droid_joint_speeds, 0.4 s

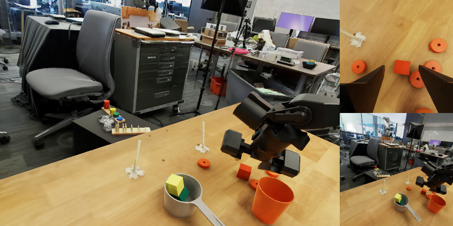R joints 12 152 132 -51 25 64, 578 49 59, 37 -36 -86, -81 -57 -11, 60. Camera 384 551 414, 66 -61 -44, -62 -77 13

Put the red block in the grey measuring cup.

[-0.01, 0.07, -0.04, 0.13, 0.00, -0.01, 0.28]
